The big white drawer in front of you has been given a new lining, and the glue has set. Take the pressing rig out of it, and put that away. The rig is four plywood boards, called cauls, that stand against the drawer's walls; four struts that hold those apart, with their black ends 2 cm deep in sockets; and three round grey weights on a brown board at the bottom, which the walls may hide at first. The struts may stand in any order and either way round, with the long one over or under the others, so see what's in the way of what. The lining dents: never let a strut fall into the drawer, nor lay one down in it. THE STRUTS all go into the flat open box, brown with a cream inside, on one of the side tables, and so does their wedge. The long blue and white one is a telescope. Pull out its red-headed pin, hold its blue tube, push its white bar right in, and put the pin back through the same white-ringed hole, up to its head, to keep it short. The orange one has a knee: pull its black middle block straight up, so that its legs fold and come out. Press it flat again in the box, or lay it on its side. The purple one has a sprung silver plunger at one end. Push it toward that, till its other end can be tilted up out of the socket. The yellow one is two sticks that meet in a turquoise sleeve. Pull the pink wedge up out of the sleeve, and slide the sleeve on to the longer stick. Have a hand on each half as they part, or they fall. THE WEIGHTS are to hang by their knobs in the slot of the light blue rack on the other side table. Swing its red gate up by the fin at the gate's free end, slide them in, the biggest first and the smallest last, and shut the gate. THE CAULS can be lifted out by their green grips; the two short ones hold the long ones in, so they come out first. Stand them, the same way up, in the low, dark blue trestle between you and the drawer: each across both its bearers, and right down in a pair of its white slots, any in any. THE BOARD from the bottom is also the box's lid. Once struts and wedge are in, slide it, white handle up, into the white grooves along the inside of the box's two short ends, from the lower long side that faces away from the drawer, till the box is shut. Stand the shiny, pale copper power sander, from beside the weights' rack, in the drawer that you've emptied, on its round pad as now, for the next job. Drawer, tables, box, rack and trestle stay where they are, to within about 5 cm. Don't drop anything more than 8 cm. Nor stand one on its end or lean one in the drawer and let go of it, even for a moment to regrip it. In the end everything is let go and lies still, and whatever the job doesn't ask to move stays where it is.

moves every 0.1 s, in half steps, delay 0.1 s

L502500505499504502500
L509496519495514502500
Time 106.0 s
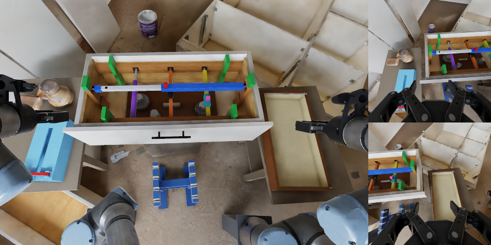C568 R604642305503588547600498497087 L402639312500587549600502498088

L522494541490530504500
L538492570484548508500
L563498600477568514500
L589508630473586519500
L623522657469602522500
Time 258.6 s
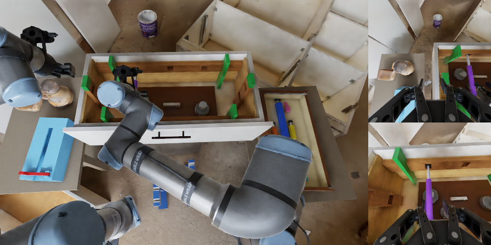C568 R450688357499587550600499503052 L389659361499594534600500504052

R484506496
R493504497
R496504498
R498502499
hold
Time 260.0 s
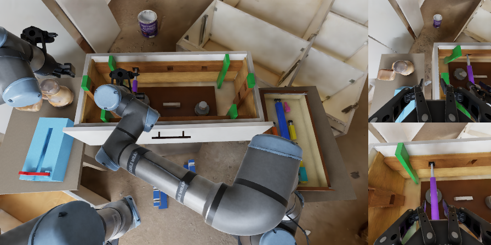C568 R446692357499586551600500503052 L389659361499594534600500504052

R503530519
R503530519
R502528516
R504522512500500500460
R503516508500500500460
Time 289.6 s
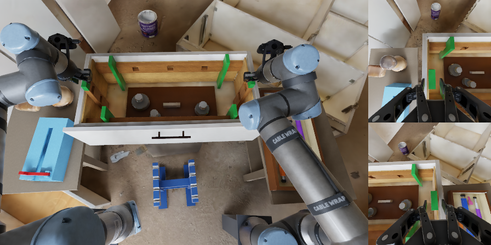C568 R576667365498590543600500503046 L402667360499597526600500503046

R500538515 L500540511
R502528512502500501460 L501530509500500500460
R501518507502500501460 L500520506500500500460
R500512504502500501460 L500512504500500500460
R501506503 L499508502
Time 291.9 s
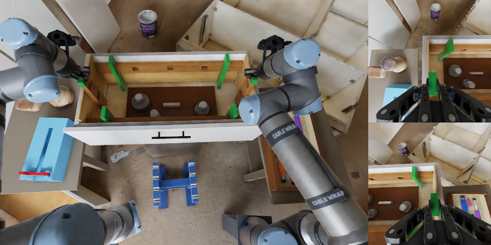C568 R576665367499591542600500503021 L402665361499597526600500503022

R500444500 L500446500
R501442498 L500446500
R501442498 L500444500
R501442498 L500444500
R501442498 L500444500
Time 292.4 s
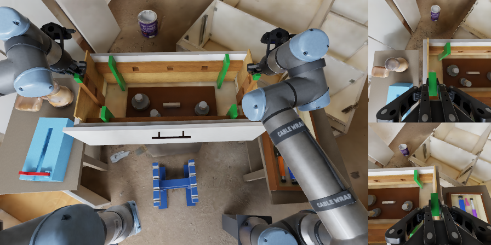C568 R576658367499591542600500503021 L402657361499597526600500503022

R500444500 L500448500
R500444500 L500448500
R500444500 L500448500
R501442498 L500446500
R501442498 L499446502
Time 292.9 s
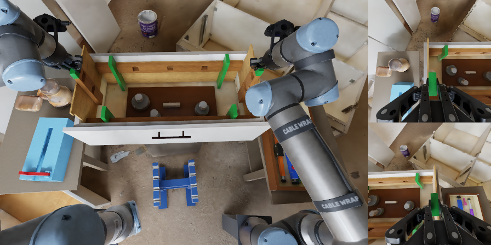C568 R576650368499591542600500503021 L402650361499597526600500503022

R501442498 L499446502
R501442498 L499448502
R501442498 L499448502
R501444498 L500452500
R501446498 L500452500
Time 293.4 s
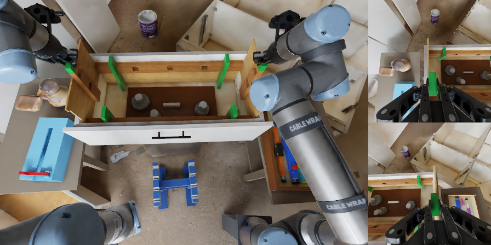C568 R576643368498590543600500503021 L402642361499597526600500503022

R501446498 L500450500
R501446498 L500450500
R501446498 L499448502
R501444498 L499448502
R501444498 L499448502
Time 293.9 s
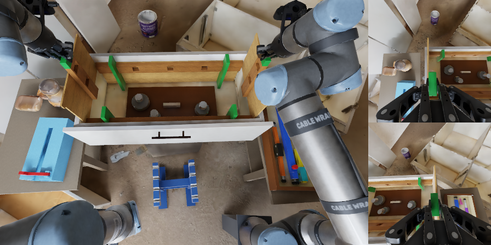C568 R576636367498590543600500503021 L402636361499597526600500503022

R500444500 L500448500
R500448500 L500452500
R498448499 L500452500
R498448499 L502450501
R496446498 L502450501
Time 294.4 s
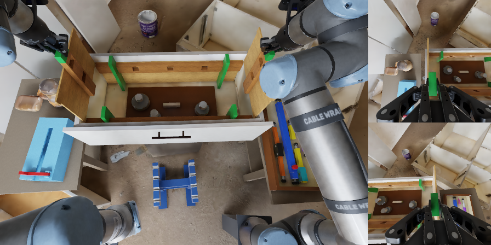C568 R576628367498590543600500503021 L402628361499597526600500503022

R496446498 L504448502
R494444498 L504448502
R494444498 L504448502
R494444498 L504448500
R494446498 L504450500
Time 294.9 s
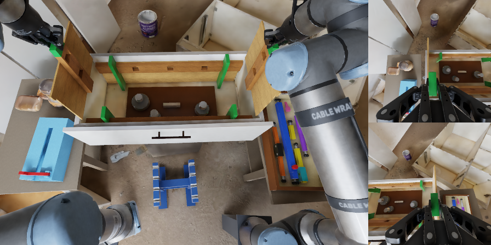C568 R576621367498590543600500503021 L402621361499597526600500503022

R496458498 L502462501
R496470498 L502474501
R499482497 L502484501
R499488497 L500492500
R499492497 L500494500
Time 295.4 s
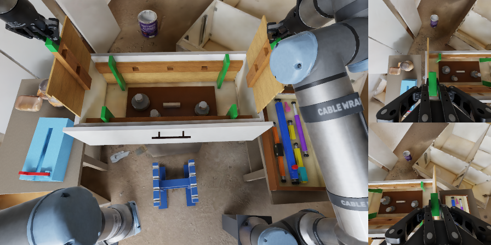C568 R575616367498590543600500503021 L403616361499597526600500503022

R498494499
R498496499
hold
hold
hold
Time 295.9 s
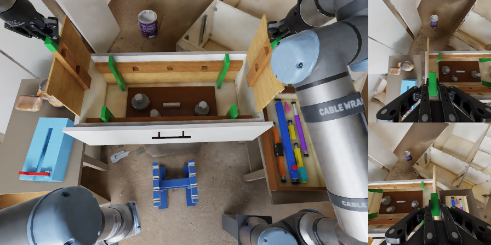C568 R575615367498590543600500503021 L403615361499597526600500503022

hold
L527496483500506500490
L592482434498526499490
L681468356498556499490
L670468362498552499490
L727464287498576499490
L673474327500560500490
L713480253497582501490
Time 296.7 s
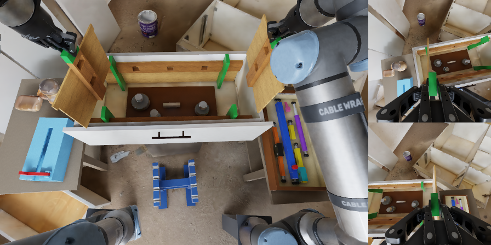C568 R575615367498590543600500503021 L424611344505597525598500480022

L660486302500564500490
L682496233500582500490
L634500291500562500490
L638512245500574500490
L597512307500556500490
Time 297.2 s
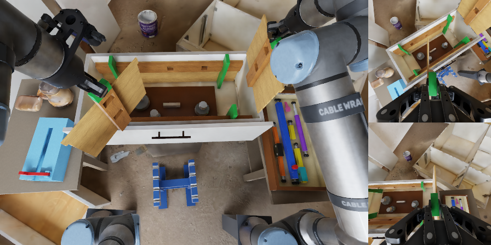C568 R575615367498590543600500503021 L451609311513597521584500446022

L592520289500562500490
L571520319500552500490
L550516365500538500490
L530512411500526500490
L516506450500514500490
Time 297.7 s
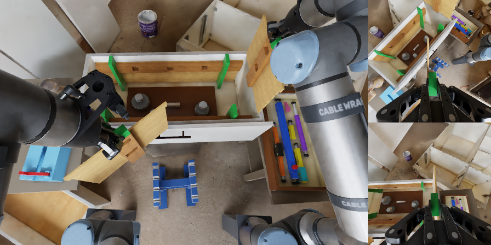C568 R575615367498590543600500503021 L464611283518597517565501424022

L508504475500508500490
L505502489
L502500494
hold
hold
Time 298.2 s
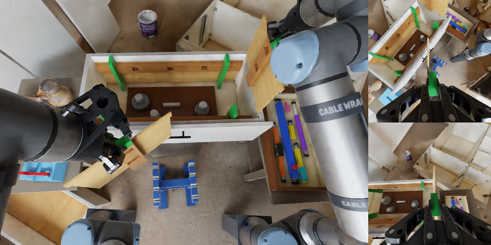C568 R575615367498590543600500503021 L465612278519597516561501421022

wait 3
L504508502
L517530507500506500490
L536564508500512500490
L559606509500522500490
L582650501501530498490
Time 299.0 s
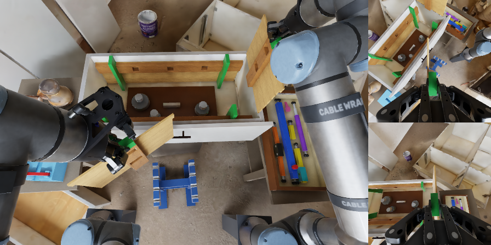C568 R575615367498590543600500503021 L467615279520597515559501420022

L603694486501538498490
L619730465501544498490
L595688464500536500490
L597708438500538500490
L594724413500540500490
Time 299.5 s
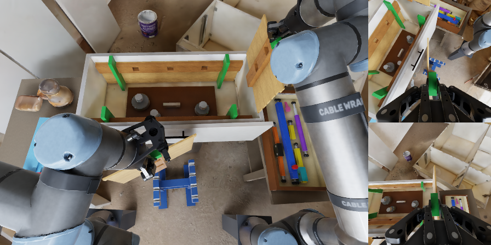C568 R575615367498590543600500503021 L480639277523597512545500411022

L572680426500532500490
L568700403500534500490
L559708384500536500490
L551718365500538500490
L535670389500530500490
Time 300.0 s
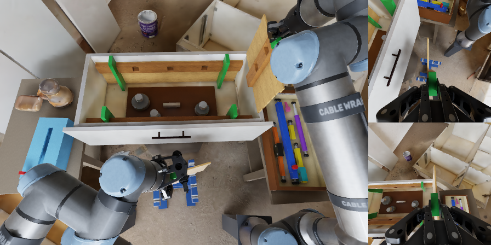C568 R575615367498590543600500503021 L493669266524597507528500404022

L524658389500528500490
L513632401500524500490
L507606421500518500490
L502574442500512500490
L499544465500508500490
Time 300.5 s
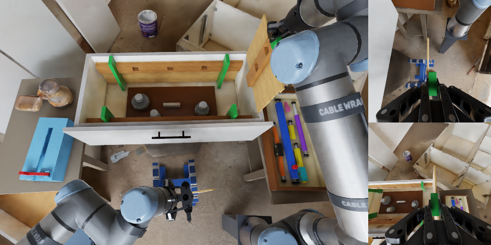C568 R575615367498590543600500503021 L497695248525597503512500401022

L499524482
L499512491
L500506496
hold
hold
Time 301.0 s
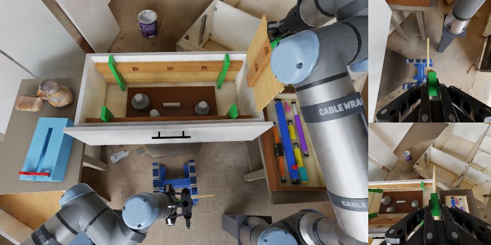C568 R575615367498590543600500503021 L497699245525597502509500400022

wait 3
L499506502
L499512502500498500490
L497520501
L497524501500496500490
L497528501
L497528501
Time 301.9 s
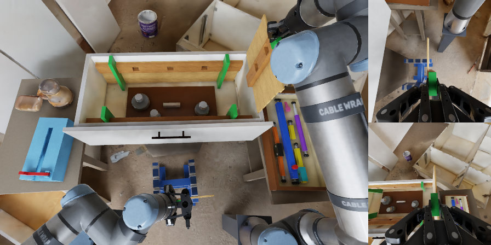C568 R575615367498590543600500503021 L497701244526597503509500400022

L499528502
L499528502
L499528502
L499528502
L500530500
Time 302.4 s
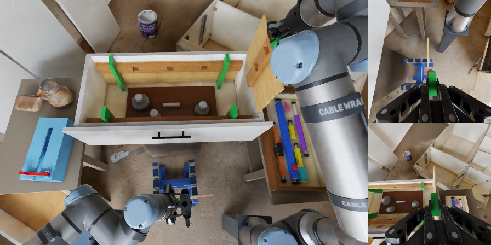C568 R575615367498590543600500503021 L497705245526597503510500401022

L500530500
L500528500
L500526500
L500524500
L500522500
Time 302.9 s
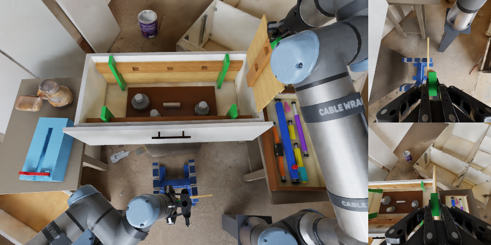C568 R575615367498590543600500503021 L497709245526597503510500401022

L497518501
L497516501
L497514501
L499514502
L499514502
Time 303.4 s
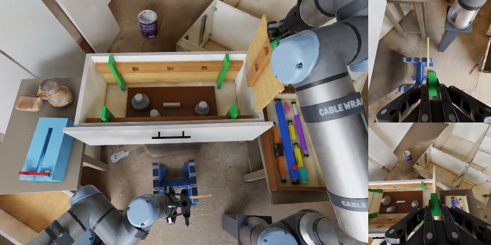C568 R575615367498590543600500503021 L497712244526597503510500401022

L500512500
L500512500
L500510500
L500510500
L500510500
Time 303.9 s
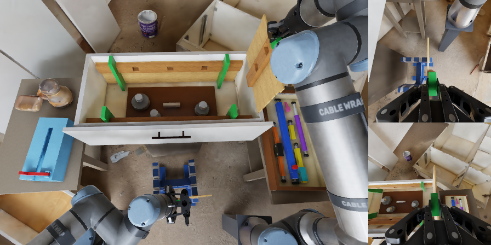C568 R575615367498590543600500503021 L497714245526597503510500401022

L500510500
L500510500
L500510500
L499508502
L499508502
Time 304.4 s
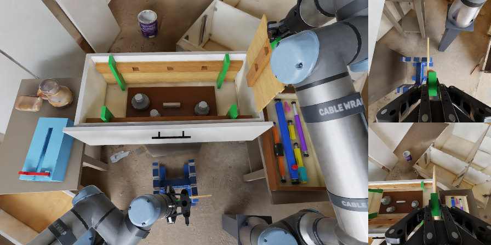C568 R575615367498590543600500503021 L497715245526597503510500401022

L499508502
L499508502
L500506500
L500504500
hold
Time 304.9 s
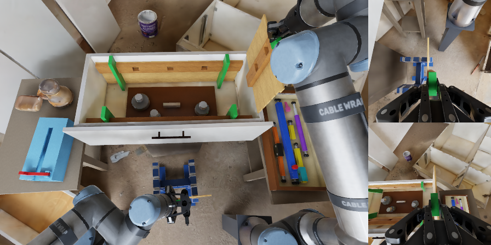C568 R575615367498590543600500503021 L497716245526597503510500401022

hold
hold
L500502500500500500514
L499500502500500500514
L498500499500500500514
L498500499500500500514
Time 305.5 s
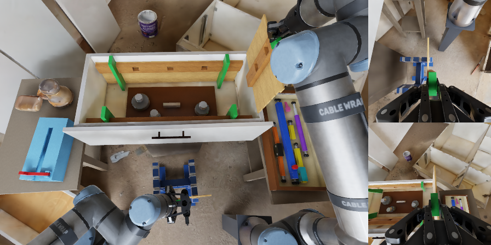C568 R575615367498590543600500503021 L497716245526597503511500401023

L498500499500500500512
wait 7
L497488501
L496476500
L493466501
L491456501
